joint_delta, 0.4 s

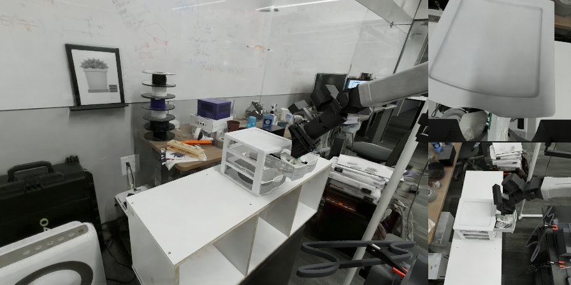R joints -19 102 74 -24 -18 -24, 421 -105 144, 64 10 -76, 19 -98 3, 28. Camera 110 530 430, 71 -60 -37, -62 -78 8

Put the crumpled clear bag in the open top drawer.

R492481481513489515515
